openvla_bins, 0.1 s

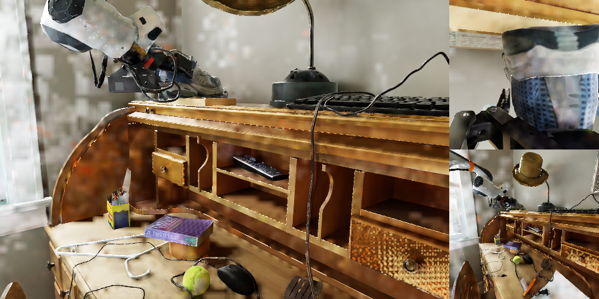R -126 -199 820, 44 15 89, -89 -9 45, 84. Camera 453, 1 -98 -18

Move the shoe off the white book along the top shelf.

128 128 128 128 128 128 255
